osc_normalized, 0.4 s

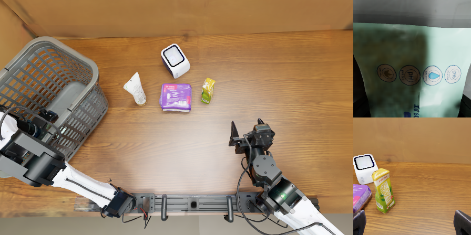R 247 -169 197, 98 9 -17, 9 -100 0, 84. L 251 586 44, 4 -4 -100, -47 -88 2, 70. Camera 28 35 899, 33 3 -94, -1 -100 -4

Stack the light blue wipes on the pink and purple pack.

[0.000, 0.000, 0.000, 0.000, 0.000, 0.000, -0.69, 0.036, -0.027, 0.292, 0.016, -0.051, 0.025, -0.29]
